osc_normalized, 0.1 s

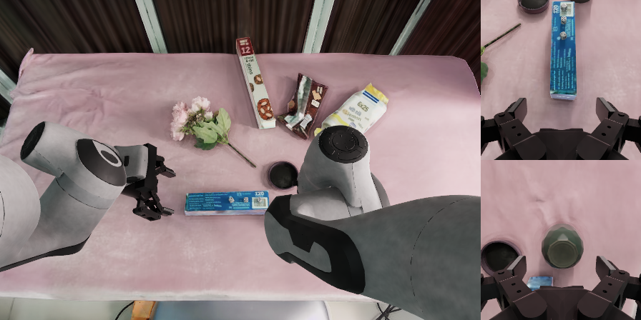R 343 -178 106, -1 0 -100, -100 -1 1, 85. L 390 139 107, 0 -50 -87, -100 -1 0, 85. Camera 128 -33 872, 41 1 -91, -3 -100 -2

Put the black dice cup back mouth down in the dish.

[0.002, 0.002, -0.001, 0.000, 0.000, 0.000, -1.00, 0.000, 0.000, 0.000, 0.000, 0.000, 0.000, -0.99]
